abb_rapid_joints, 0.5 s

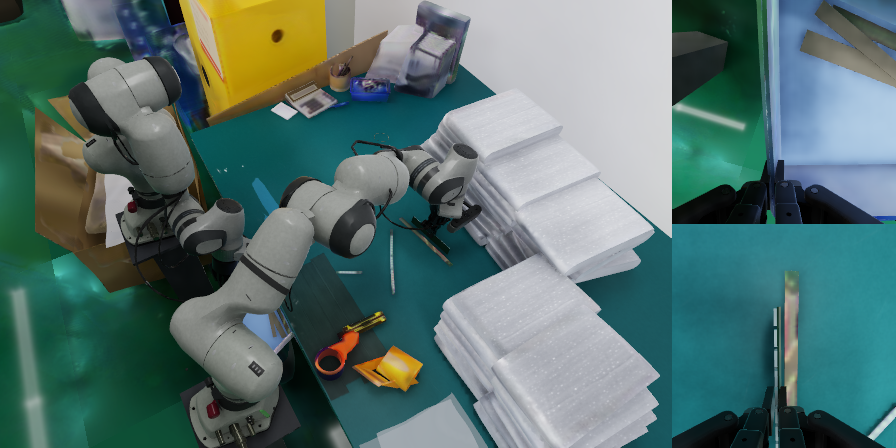R joints 22 53 -14 -74 14 120 88, 701 -178 36, -11 -1 -99, -99 -12 11, 7. L joints -77 22 -4 -154 -84 164 -17, 53 16 -52, -27 -10 -96, 32 -95 1, 6. Camera 28 -723 1190, 30 51 -81, 86 -51 0
T_ROB_R: MoveAbsJ [22.4,52.9,-13.8,-74.2,13.9,120.2,87.7], vmax, fine, tool0;
T_ROB_R: g_MoveTo 6.7;
T_ROB_L: MoveAbsJ [-76.8,22.3,-3.8,-153.7,-84.2,164.0,-16.6], vmax, fine, tool0;
T_ROB_L: g_MoveTo 5.7;

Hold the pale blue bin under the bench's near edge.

T_ROB_R: MoveAbsJ [22.0,54.2,-13.4,-73.2,14.1,120.5,87.4], vmax, fine, tool0;
T_ROB_R: g_MoveTo 0.0;
T_ROB_L: MoveAbsJ [-76.9,23.0,-3.9,-152.7,-82.5,164.1,-18.4], vmax, fine, tool0;
T_ROB_L: g_MoveTo 0.0;
